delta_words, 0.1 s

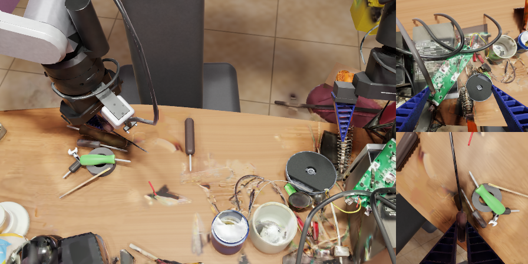R -190 679 430, 13 99 -1, -67 8 -74, 15. L 290 556 322, -7 84 -54, -99 0 12, 103. Camera 753, 0 86 52, 100 0 0

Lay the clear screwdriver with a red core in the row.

R right 34 tipaway 1 cw 6 tipright 1 close 15 L right 0 tipaway 0
